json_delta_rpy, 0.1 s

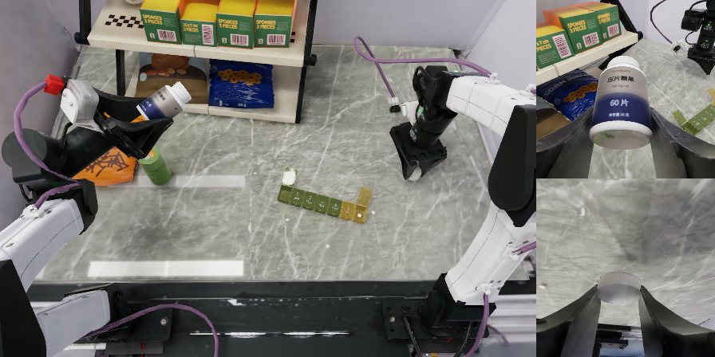R 325 -324 47, -1 -1 -100, 25 -97 1, 38. L 323 213 274, 61 -78 17, -79 -61 0, 50. Camera -52 32 755, 45 -2 -89, -1 -100 2

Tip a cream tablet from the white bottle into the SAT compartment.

{"right": {"grip": 0.00}, "left": {"position": {"x": -0.5, "y": -0.2, "z": 0.1}, "grip": 0.09}}
